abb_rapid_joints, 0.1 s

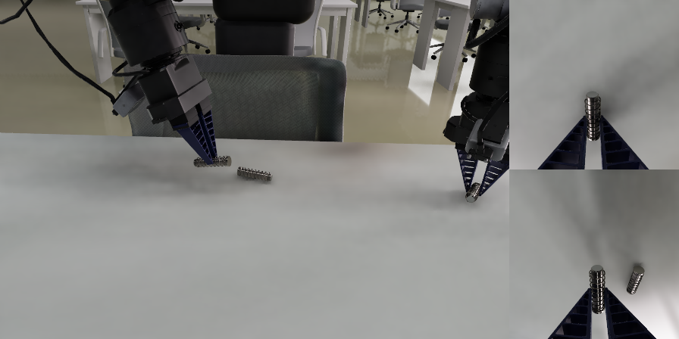R joints -52 -49 60 -96 -69 58 70, 371 -80 61, 8 31 -95, -96 29 1, 15. L joints -35 44 -26 -75 49 86 106, 382 329 18, 0 0 -100, -58 -82 0, 16. Camera 909 -2 327, -88 -1 -47, -2 100 1
T_ROB_R: MoveAbsJ [-52.0,-49.2,60.1,-96.3,-68.8,57.6,70.0], vmax, fine, tool0;
T_ROB_R: g_MoveTo 15.2;
T_ROB_L: MoveAbsJ [-34.9,44.1,-25.8,-74.8,48.6,85.7,106.2], vmax, fine, tool0;
T_ROB_L: g_MoveTo 15.7;

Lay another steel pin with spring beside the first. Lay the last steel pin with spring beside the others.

T_ROB_R: MoveAbsJ [-56.2,-40.4,62.5,-95.8,-61.1,63.2,83.0], vmax, fine, tool0;
T_ROB_R: g_MoveTo 0.0;
T_ROB_L: g_MoveTo 11.3;
